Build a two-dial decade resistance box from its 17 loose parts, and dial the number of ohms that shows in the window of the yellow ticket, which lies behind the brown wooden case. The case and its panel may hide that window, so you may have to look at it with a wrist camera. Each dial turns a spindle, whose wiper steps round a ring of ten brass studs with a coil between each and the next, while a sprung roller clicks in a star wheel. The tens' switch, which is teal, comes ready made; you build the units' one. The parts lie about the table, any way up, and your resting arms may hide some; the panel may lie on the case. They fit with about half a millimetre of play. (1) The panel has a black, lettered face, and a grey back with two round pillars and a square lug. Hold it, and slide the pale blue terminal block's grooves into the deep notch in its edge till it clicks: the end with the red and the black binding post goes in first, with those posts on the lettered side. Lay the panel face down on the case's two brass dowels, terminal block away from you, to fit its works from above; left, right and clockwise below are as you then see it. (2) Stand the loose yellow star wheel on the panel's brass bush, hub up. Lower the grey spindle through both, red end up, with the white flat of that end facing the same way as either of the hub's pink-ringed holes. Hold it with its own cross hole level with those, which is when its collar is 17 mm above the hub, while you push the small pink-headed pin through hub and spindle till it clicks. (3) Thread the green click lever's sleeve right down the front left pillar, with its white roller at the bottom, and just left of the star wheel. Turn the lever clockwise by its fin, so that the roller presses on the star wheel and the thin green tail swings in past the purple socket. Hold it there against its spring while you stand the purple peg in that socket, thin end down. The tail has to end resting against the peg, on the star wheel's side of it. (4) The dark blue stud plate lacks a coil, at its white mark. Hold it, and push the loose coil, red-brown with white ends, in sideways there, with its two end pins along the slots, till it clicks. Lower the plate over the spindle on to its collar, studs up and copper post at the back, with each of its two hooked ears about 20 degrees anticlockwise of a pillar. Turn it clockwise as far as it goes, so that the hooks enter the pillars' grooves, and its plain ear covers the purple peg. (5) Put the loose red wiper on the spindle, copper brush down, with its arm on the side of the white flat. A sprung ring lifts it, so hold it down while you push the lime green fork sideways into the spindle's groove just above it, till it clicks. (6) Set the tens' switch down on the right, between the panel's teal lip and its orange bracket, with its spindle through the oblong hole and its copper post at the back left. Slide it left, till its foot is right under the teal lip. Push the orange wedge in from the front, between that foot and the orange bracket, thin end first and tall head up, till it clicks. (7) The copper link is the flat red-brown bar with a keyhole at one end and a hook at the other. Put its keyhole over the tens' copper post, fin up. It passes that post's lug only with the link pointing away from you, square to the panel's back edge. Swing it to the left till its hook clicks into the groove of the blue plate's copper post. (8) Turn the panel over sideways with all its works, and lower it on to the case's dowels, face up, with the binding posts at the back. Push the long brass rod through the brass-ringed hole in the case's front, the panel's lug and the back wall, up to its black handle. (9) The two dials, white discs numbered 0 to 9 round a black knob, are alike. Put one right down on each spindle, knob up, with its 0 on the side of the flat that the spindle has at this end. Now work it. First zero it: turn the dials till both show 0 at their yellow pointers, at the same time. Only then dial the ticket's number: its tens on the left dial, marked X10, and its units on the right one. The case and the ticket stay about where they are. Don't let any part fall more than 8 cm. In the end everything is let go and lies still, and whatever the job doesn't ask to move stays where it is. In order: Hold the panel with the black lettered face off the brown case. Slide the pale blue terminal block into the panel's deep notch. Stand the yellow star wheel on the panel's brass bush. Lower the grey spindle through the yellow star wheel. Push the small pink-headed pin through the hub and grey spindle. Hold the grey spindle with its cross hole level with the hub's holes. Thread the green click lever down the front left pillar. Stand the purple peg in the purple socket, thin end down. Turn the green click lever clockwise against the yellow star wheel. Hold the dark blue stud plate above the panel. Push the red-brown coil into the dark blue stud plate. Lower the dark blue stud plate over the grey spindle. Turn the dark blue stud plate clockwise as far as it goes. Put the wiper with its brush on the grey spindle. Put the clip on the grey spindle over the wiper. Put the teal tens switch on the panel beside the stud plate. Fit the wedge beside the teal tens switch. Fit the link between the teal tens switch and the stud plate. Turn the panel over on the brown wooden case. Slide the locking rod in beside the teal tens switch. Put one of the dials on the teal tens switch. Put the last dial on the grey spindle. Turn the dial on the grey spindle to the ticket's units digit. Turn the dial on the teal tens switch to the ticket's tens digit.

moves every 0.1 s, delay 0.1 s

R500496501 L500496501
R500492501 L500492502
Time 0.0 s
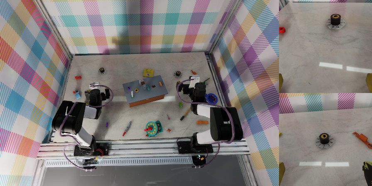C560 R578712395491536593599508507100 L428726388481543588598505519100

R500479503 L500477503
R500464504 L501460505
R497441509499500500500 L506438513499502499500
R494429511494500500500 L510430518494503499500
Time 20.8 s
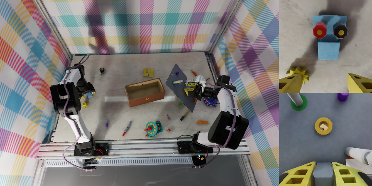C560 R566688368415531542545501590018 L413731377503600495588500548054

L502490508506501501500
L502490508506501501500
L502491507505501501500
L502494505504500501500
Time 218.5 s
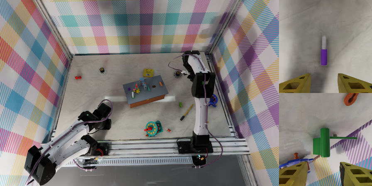C560 R608726406564575486557465574040 L448728326504597525600497493031

R503505501503498502492 L500506502
R507509500505495503492 L500513504501501499500
R510509501508494505495 L500518505502502499500
R512497510514494506500 L504516509504504498500
R511487519518494506500 L507512512505504497500
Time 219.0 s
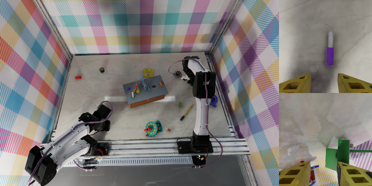C560 R610734400564575483555472579033 L446733325502597523600499495031

R507486521517495505500 L509508513505504496500
R504489519514496504500 L509507512505503497500
R503491516511498503500 L509507511504503497500
R503492514509499503500 L508507510503503497500
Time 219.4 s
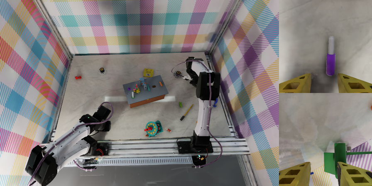C560 R613735402562578491553467579033 L446736326504597526600498493031

R504489512509499502500 L508506509502503498500
R504490510508500502500 L507505509502503498494
R504491509507500502500 L508505509502503497494
R503488510508500502500 L507503507502503497500
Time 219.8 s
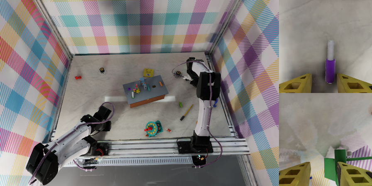C560 R614737403561579493552466579033 L447739327504596527600498493026

R502488510508500502500 L507502506502503497500
R500487509507500502500 L508500505502503497500
R500486509507500502500 L507501504501502498500
R500486509507500502500 L507500504501502498500
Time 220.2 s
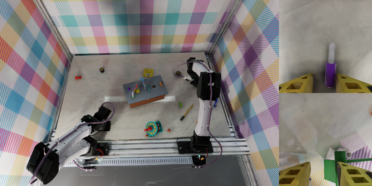C560 R614737403561579493552466579033 L447739328504596527600498493026

R500486509507500502500 L507500504501502498500
R500486508507500502500 L506499504501502498500
R500487507506500501500 L505500502
R500492504503500500500 L504500501
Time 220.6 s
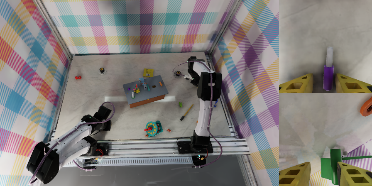C560 R614734405560580498552463577033 L447739329505596528600497493026

L503499501
R499503500
R499503500
R500503500
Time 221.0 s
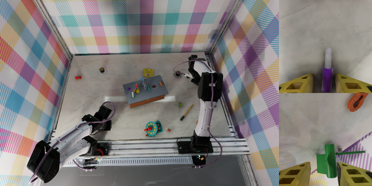C560 R614733405560580499552462576033 L448739329505596528600497492026

R500503500
R500503500
R499503500
R500503500
R500503500
R500503500
R500502500499500500468 L500499500500500500474
R500503499499500500468 L500499500500500500474
R500503499499500500488 L500499500500500500491
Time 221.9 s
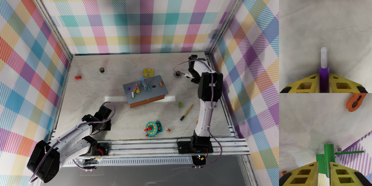C560 R614733405560580499552461576006 L448739329505596528600497492010

R500504498 L500499500500500500491
R500503498 L500499500500500500491
R500502499
R500501499
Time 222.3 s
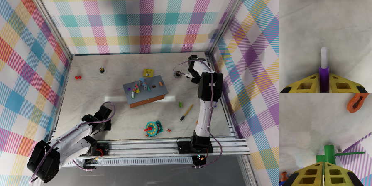C560 R614733405560580499552462576000 L448739329505596528600497492010

hold
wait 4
R496498500500500500516
R493496502500499500516
R500492499498503503528
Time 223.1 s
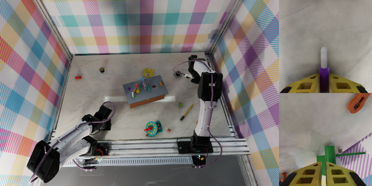C560 R614733405560580498552462576015 L448739329505596528600497492010

R508487497497506505517
R512487495495509508509
R515491489494510509500
R512497486493509507500
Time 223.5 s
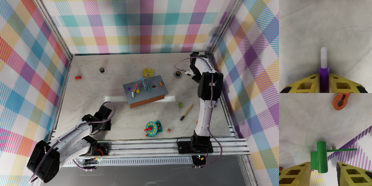C560 R616729408557582496556464575032 L448739329505596528600497492010

R506505485494506505500
R501509488495503504500
R501509491497502503500
R501510493498502502500
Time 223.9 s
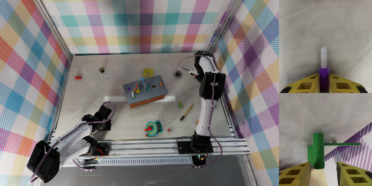C560 R620729406554584490561469573032 L448739329505596528600497492010

R502512493498501502500
R503514493498501502500
R504514494
R505512498
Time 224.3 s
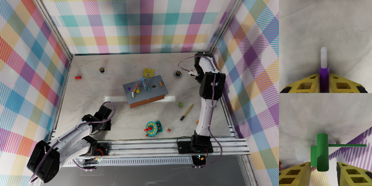C560 R620731404553584488562471573032 L448739329505596528600497492010

R503510499
R502509500
R501508499
R501508499
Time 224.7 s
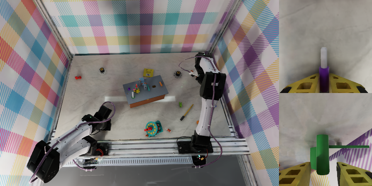C560 R621732404553584488562471573032 L448739329505596528600497492010

R500508499
R500507499
R501505500
R501503501
